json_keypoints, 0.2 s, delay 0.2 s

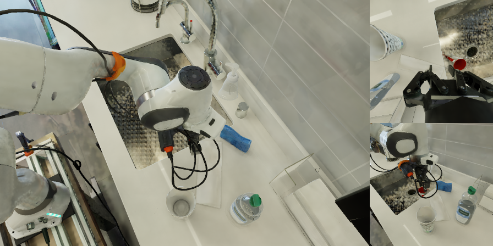R 510 -129 110, 0 0 -100, 31 95 0, 57. Camera 314 -414 895, 24 40 -88, 86 -52 0
{"arm": {"points": [510.2, -128.3, 230.5, 498.3, -165.0, 110.6, 522.4, -92.3, 110.4]}}

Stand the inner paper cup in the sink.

{"arm": {"points": [471.5, -173.1, 249.5, 457.6, -208.7, 129.4, 484.7, -136.7, 129.6]}}
